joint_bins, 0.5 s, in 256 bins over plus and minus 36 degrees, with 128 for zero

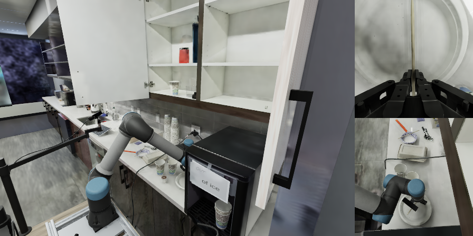R joints -202 -56 97 -133 -84 109, 655 -92 60, 6 9 -99, -76 65 1, 5. Camera -248 -848 890, 69 66 -29, 69 -72 0

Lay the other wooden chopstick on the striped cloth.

128 126 128 130 128 128 0
